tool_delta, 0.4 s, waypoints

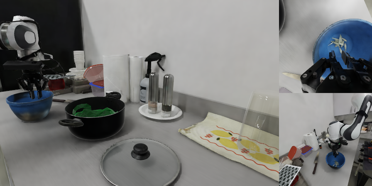R -483 258 774, 0 100 0, -99 0 -13, 25. Camera 368, 1 29 96, 100 -2 0

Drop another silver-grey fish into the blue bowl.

R577349461500499487499
